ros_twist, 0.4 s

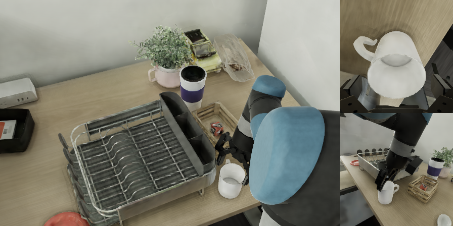R 426 -48 91, -10 28 -95, -94 -34 0, 85. Camera -48 353 972, 63 -28 -73, -40 -92 0

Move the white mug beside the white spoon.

twist: {linear: {x: 0.000, y: 0.000, z: -0.036}, angular: {x: 0.00, y: 0.00, z: 0.00}}
gripper: {position: 0.085}
